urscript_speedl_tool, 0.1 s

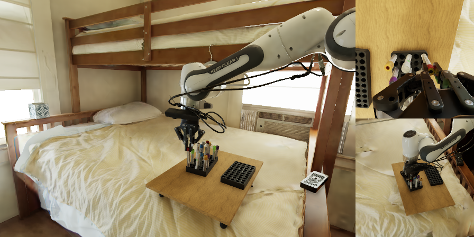R 56 299 768, 0 100 0, -88 1 48, 16. Camera 617, 1 22 98, 100 -3 0

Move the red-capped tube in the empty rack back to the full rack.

speedl(in_tool([0.000, 0.000, 0.000, 0.00, 0.00, 0.00]), a=5)
rq_move(156)
